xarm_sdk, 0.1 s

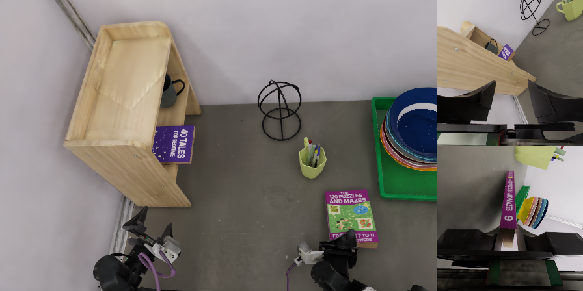R 259 -197 73, 93 -9 -36, 36 2 93, 30. L 225 315 311, 93 -32 -16, -33 -62 -71, 76. Camera 2 -14 1154, 45 19 -87, 9 -98 -17
right.set_servo_cartesian([259.4, -197.5, 73.4, 111.1, 3.1, 85.8])
right.set_gripper_position(292)
left.set_servo_cartesian([225.0, 315.1, 310.7, -102.9, -43.5, -99.7])
left.set_gripper_position(753)

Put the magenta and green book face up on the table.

right.set_servo_cartesian([258.4, -199.9, 74.4, 110.5, 3.6, 85.2])
right.set_gripper_position(0)
left.set_servo_cartesian([227.4, 315.2, 306.7, -104.3, -44.7, -99.0])
left.set_gripper_position(748)
